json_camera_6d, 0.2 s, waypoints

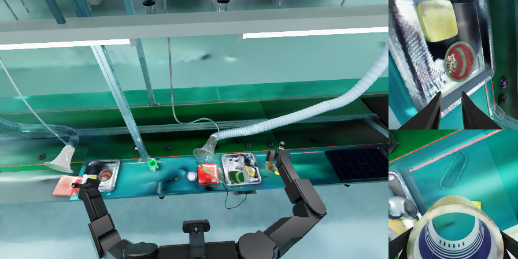R 526 203 1213, 15 35 92, 93 27 -26, 88. L -623 343 1195, -13 -1 99, 19 -98 2, 23. Camera 1228, -2 -63 -77
{"right": {"position": [0.526, 0.203, 1.213], "rotation": [0.341, -0.895, 0.288, 0.927, 0.271, -0.258], "gripper": 0.088}, "left": {"position": [-0.623, 0.343, 1.195], "rotation": [-0.972, -0.195, -0.132, 0.194, -0.981, 0.019], "gripper": 0.023}}

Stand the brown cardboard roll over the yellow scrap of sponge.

{"right": {"position": [0.554, 0.217, 1.216], "rotation": [0.369, -0.882, 0.294, 0.915, 0.288, -0.283], "gripper": 0.076}, "left": {"position": [-0.623, 0.343, 1.195], "rotation": [-0.972, -0.195, -0.131, 0.194, -0.981, 0.019], "gripper": 0.024}}
